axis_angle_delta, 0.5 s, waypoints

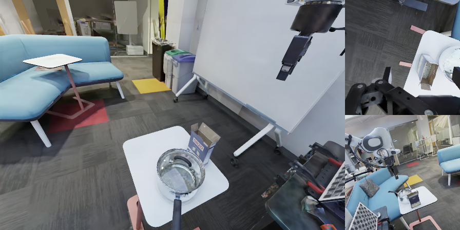R 374 147 431, -5 -2 -100, -23 97 -1, 86. Camera 222 643 537, 66 -49 -57, -53 -84 11

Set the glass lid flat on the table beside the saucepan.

position: 4.4 18.9 -9.4; rotation: 0.12 -0.13 0.98 14.3
